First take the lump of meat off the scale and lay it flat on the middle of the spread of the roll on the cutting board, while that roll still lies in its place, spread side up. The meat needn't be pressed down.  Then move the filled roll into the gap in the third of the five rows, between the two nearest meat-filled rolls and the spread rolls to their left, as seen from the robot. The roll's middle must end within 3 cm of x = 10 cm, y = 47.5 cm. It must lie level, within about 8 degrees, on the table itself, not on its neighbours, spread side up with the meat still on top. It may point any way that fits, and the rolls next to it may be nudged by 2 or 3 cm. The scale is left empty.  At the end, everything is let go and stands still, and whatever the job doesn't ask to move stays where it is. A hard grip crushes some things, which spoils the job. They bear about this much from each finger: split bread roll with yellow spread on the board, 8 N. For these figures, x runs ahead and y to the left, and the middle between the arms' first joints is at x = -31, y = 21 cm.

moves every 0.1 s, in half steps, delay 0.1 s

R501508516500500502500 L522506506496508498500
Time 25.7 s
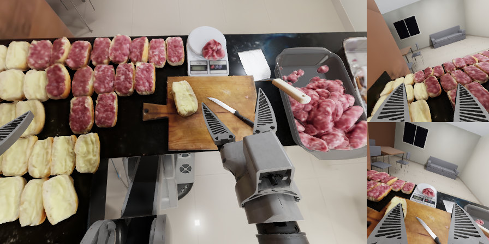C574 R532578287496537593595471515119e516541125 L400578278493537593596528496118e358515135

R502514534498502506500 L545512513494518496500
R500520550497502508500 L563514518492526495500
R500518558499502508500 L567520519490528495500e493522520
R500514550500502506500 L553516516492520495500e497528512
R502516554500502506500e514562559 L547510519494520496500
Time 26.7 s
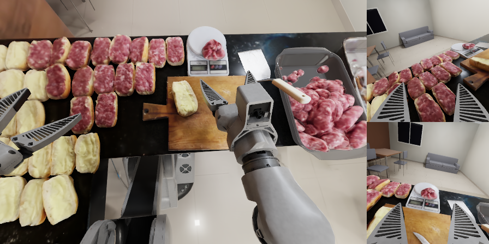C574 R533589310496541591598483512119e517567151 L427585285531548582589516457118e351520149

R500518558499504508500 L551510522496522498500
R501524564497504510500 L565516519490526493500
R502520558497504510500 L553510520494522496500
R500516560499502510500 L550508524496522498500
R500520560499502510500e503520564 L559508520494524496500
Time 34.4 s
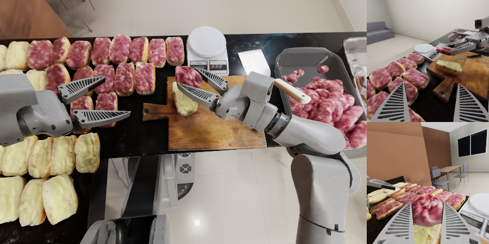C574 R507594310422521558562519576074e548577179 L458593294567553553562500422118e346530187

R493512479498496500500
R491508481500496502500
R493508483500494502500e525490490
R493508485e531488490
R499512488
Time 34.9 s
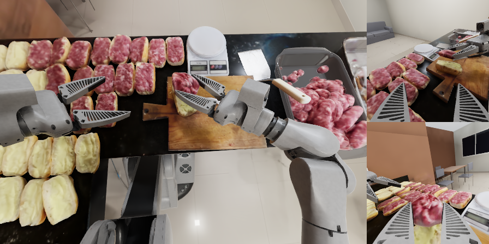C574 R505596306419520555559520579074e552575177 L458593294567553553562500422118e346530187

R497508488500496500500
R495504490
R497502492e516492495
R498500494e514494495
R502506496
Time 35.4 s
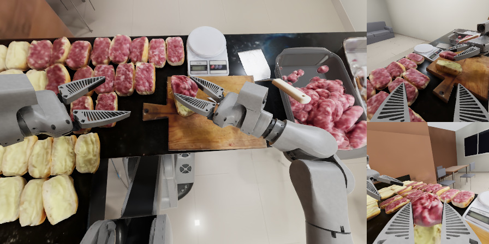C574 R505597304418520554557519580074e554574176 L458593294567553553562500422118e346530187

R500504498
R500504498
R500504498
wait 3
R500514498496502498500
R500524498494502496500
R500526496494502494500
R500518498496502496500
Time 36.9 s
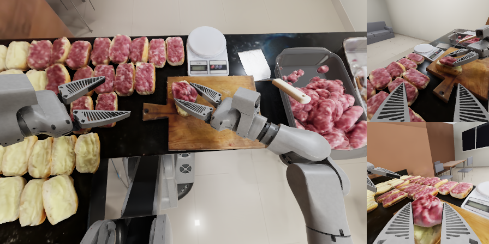C574 R505604303420526555560520577074e556572174 L458593294567553553562500422118e346530187

R500506500
R500506500
hold
hold
hold
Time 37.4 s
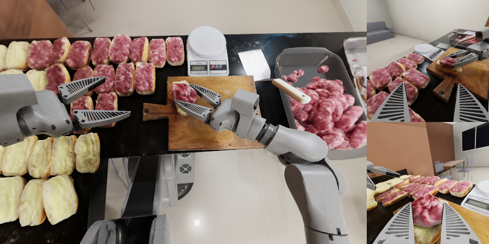C574 R505606303420526555560520577074e556572174 L458593294567553553562500422118e346530187

hold
R500500502500500500535
R500500502500500498535
R500500500500500498519
hold
hold
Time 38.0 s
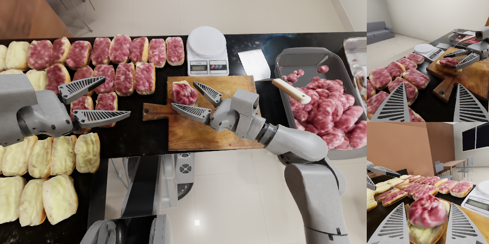C574 R505606303420526555560520578106e557572173 L458593294567553553562500422118e346530187

hold
hold
R512508479499500486513
R521516455498500472513
R524518444496498468507
R522520439496498468500
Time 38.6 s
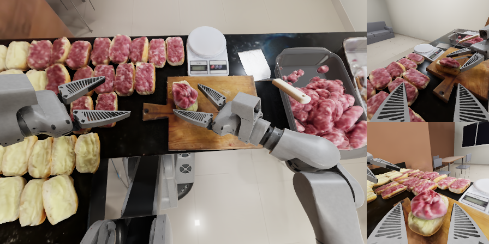C574 R508607298425536555562512577118e559569168 L458593294567553553562500422118e346530187

R518522441496500468500
R512524443496500470500
R498526448497498484500
R485530453
R472520466 Le504512496
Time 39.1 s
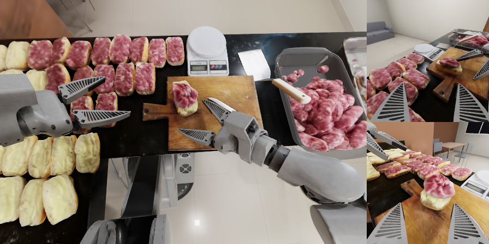C574 R511613286435553554563500577119e563561156 L458593294567553553562500422118e346530187

R466508476 Le504512496
R463500481
R465500484
R463500483
R463502483
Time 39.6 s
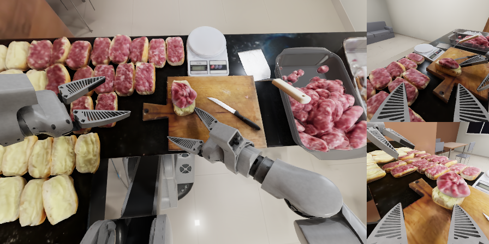C574 R502615281435553554563499578119e561559150 L458593294567553553562499422118e347531187

R473502486
R481502491
R500474494 L518506499500496502500
R518446495 L538510499500490502500
R532440502500502502500 L552504502502486500500
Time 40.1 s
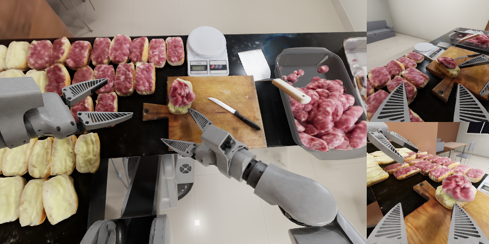C574 R500611279435553554563499577119e560559149 L461595294565554554564500423118e348534187

R539450511500504504500 L560502504502486500500
R537460513 L554500504500488500500
R541466521502504504500 L553498510502486500500
R548466529504504504500 L560504506502484502500
R554468532504504504500 L566502505502484502500
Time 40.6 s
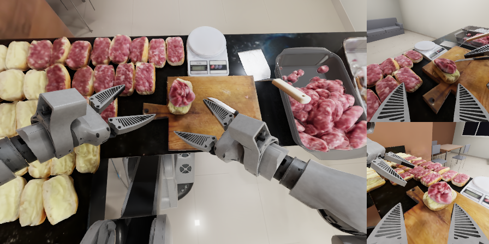C574 R511600283436552557566500575119e562558150 L474599293556556561573501432118e358551193

R529478520 L542494507502490498500
R529478522502502504500 L542496505500490498500
R544470529502504504500 L550510504500486502500
R552470532502506504500 L560508502500486500500
R529478520 L540502505500490500500
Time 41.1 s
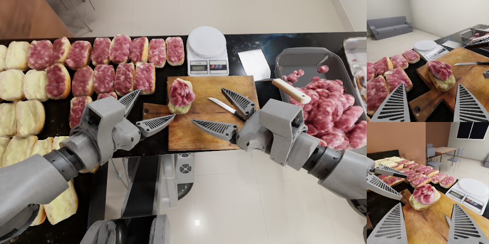C574 R523594290437550560569500572119e565560155 L486602293548557567581502441118e374567197

R523482516502502502500 L532502502500492500500
R525482516 L530504504500490500500e541518515
R523484516502502502500 L530506502500492500500e539516515
R517484513 L528502504500494500500
R513486509 L522500504
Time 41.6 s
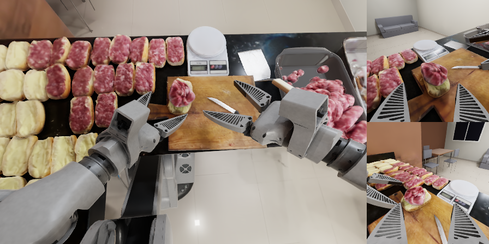C574 R530591294439549562571499570119e566561159 L494603293542557571585503448118e387574199

R511488509500500504500 L516502501500496500500
R510490507 L512502501
R508490507 L512502501
R506490504502500502500 L510502501500496500500
R506492504e494506504 L510502503e525510488
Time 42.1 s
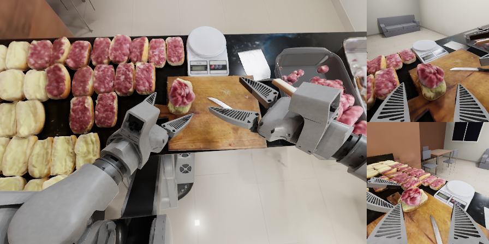C574 R533589296439548563572500570119e568561161 L498604293540557572586503450118e392576199

R506490504 L512502501
R506492506 L510506495
R502496502 L504504496
L502504496
hold
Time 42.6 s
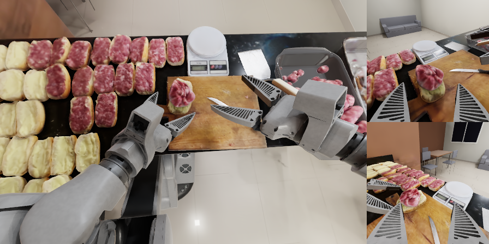C574 R534588297438547563572500570119e567562162 L499604293539557572587503451118e395577198

hold
hold
hold
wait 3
L507518511500492500478
L513534519500486500478
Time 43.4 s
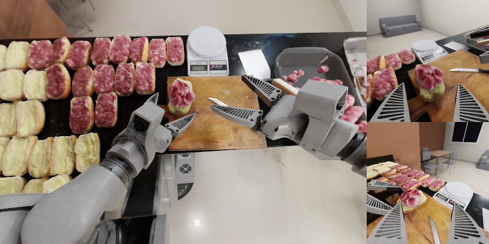C574 R534588297438547563572500570119e567562162 L499605293538557573588503452111e396577198

L511524513498490498492
L509516513500494498492
L509518517500494500492e527508486
L509518517e531508484
L510514507
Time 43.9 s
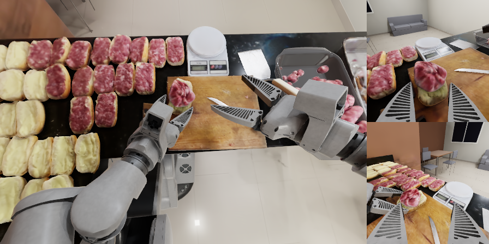C574 R534588297438547563572500570119e567562162 L502611297532557575591503458086e402579197

L506512506
L503506512
L503502514
L503500514e510502497
L503502514e512502495
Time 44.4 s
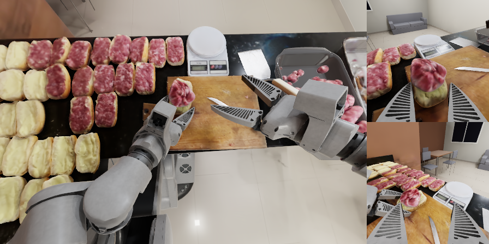C574 R534588297438547563572500570119e567562162 L503614299532558575591503458086e404579197

L505506508
L503506508
L501500508
L499498508
L500498506
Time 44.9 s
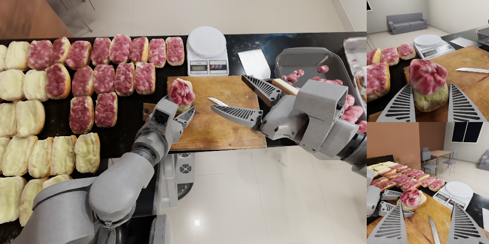C574 R534588297438547563572500570119e567562162 L504616300533558575591503458086e406579196

L498498506
L498498504
L498498504
L500498504
L500498504
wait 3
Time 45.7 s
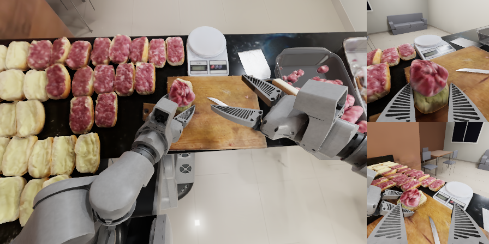C574 R534588297438547563572500570119e567562162 L504616301532558575591503458086e406579197

L500498500500498500487
L500498500500498500487
L500500498500500500495
hold
hold
hold
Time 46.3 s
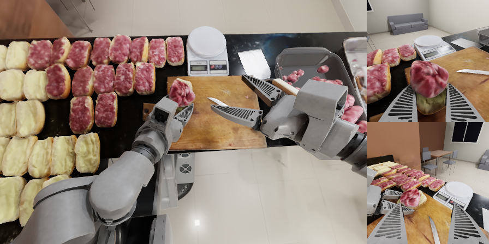C574 R534588297438547563572500570119e567562162 L504615301532558575591503459073e406579197

L500502498500500500494
L500502498500500500494
L500500498500500500496
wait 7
L502492502508500495500
L502484502519500489500
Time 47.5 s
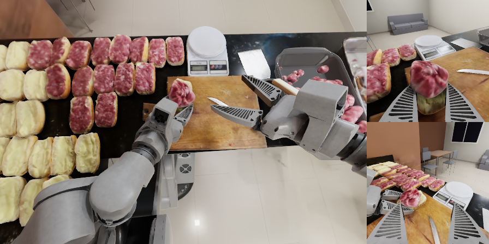C574 R534588297438547563572500570119e567562163 L504615301532556576591503459070e405579196

L496474502521500487500
L490468501521500489500
L482460501517500491500
L476458498513502493500
L482472503506500496500
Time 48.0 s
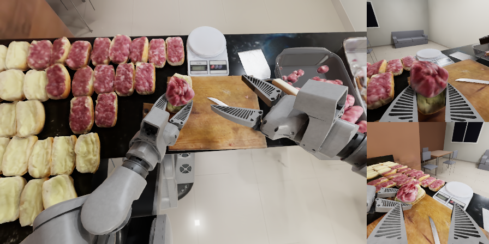C574 R534588297438547563571500570119e567562163 L502607301537541583591501459070e395578192

L492490503
L498496504
L498498504
L498498504
L498496504
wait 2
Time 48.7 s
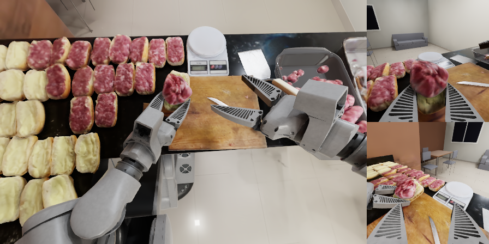C574 R534588297438547563572500570119e567562163 L501605301538539584591501459070e392577191

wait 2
L478498496
L456496493500498500500
L443502486500496500500
L437504482500494498500
L437506482498494498500
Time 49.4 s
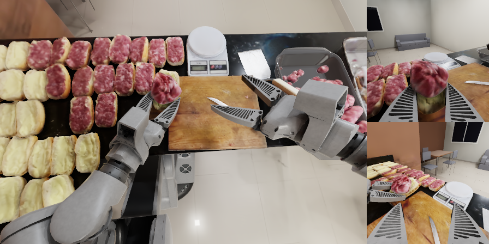C574 R534588297438547563571500570119e567562163 L491604301535538586592502462070e386575187

L437506480498494500500
L433504481500494500500
L437504482500494500500
L437506482498494500500
L435506481498494498500
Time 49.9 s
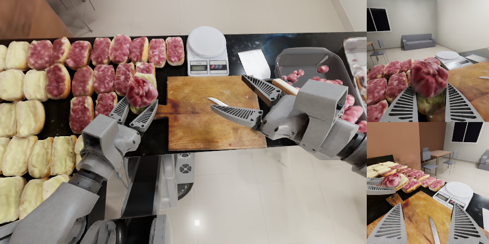C574 R534588297438547563571500570119e567562163 L473604298529538588595502468070e375568178

L437504482498494498500
L439506478498494500500
L437504480498494500500e467460460
L439506480e469460462
L441508478498496498500
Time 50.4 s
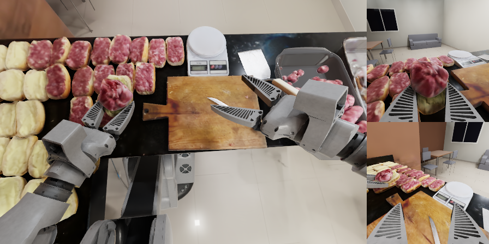C574 R534588297438547563571500570119e567562163 L455603295523538590597502474070e366559170

L437508478498494498500
L441508478498494498500
L443508478498494500500
L439508480498494500500
L439506480
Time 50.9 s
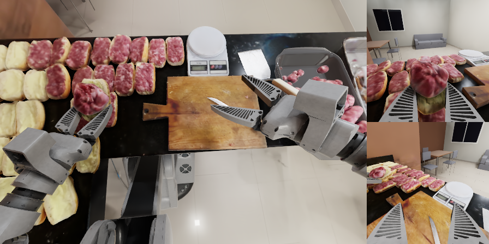C574 R534588297438547563571500570119e567562163 L438603292518537591598502480070e358548163

L439510478498496498500
L437512478496494498500
L441512478496494500500
L441512478496494500500
L435514477496494500500
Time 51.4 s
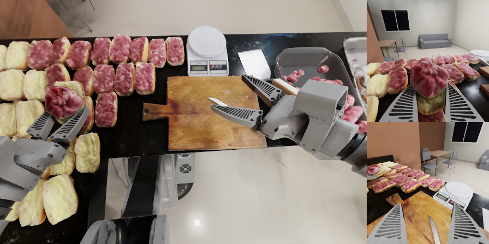C574 R534588297438547563571500570119e567562163 L421603289512537592599502486070e353535158

L439514480496494500500
L439518478492494499500
L435516479490492501500
L453518481492494501500
L471534484488496501500
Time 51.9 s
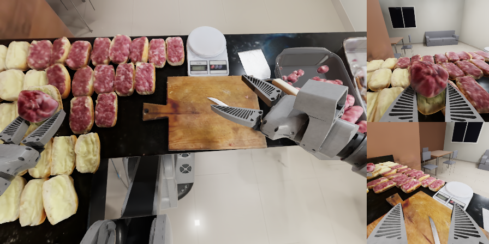C574 R534588297438547563571500570119e567562163 L404604286506541591600503492070e351525153

L475546488486496501500
L484532493492498501500
L492526499492500501500
L498530500490500501500
L498528502490500501500
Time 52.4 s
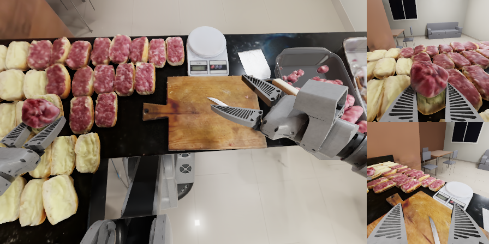C574 R534588297438547563571500570119e567562163 L400613284503549587600503494070e350524154

L498524502492500499500
L498518502494500500500
L500516502
L502514500496500500500
L500512502496500500500
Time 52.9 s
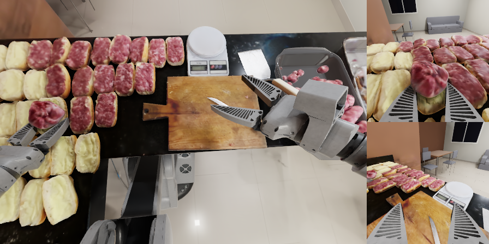C574 R534588297438547563571500570119e567562163 L399618284503554584600503494070e350525156

L500512502496502500500
L500512500496502500500
L500512500494500500500
L500510500
L500504500
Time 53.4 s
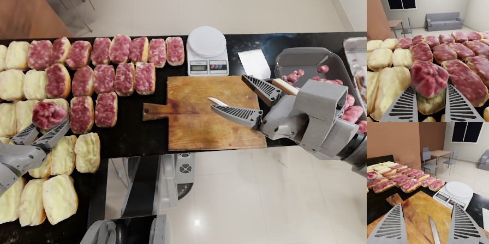C574 R534588297438547563571500570119e567562163 L399620284504557582600502494070e349525158

hold
hold
hold
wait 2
L500502500500500500509
L500502500500500500509
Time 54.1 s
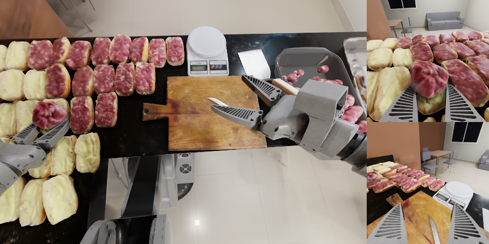C574 R534588297438547563571500570119e567562163 L399620284504557582600503494071e349525158

L500502498500500500506
hold
hold
hold
L499492492
L499482484
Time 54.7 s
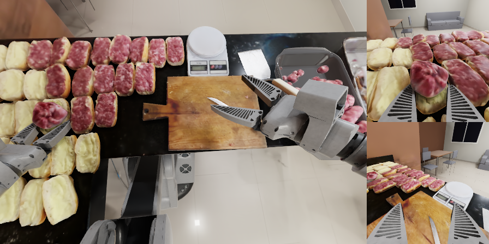C574 R534588297438547563571500570119e567562163 L399620284503558582600503494076e349525157

L500464470
L503452458
L506432448
L506414448
L507416456e541452409
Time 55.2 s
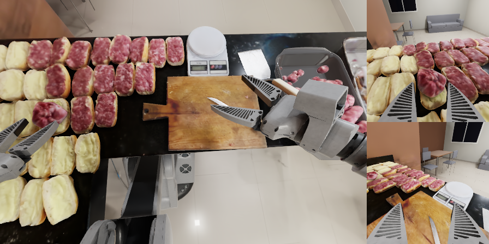C574 R534588297438547563571500570119e567562163 L398605278503556583600504494077e351515148

L506420468e548470411
L499450488
L502486494
hold
hold
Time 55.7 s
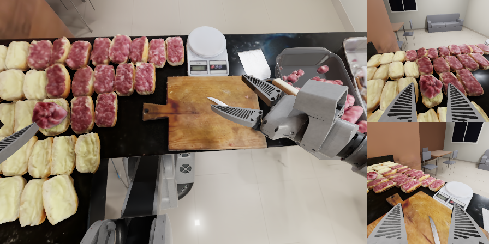C574 R534588297438547563571500570119e567562163 L398593273503557582600503494077e357508135

hold
hold
hold
hold
hold
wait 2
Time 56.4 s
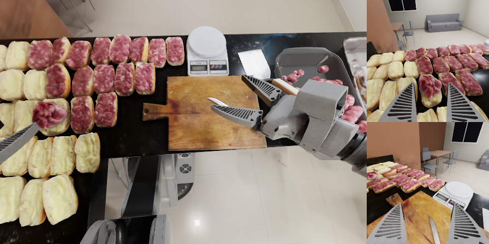C574 R534588297438547563571500570119e567562163 L399593273503557582600503494077e357508135

hold
hold
hold
hold
hold
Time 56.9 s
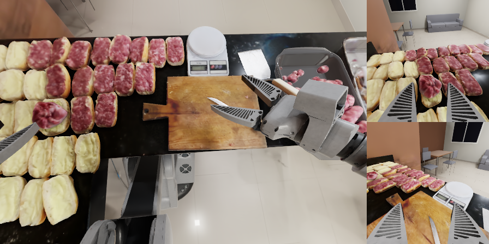C574 R534588297438547563571500570119e567562163 L399593273503557582600503494077e357508135

hold
hold
hold
hold
hold
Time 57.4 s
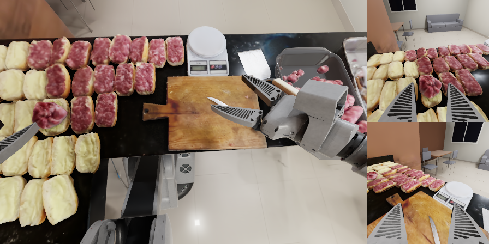C574 R534588297438547563571500570119e567562163 L399593273503557582600503494077e357508135

done
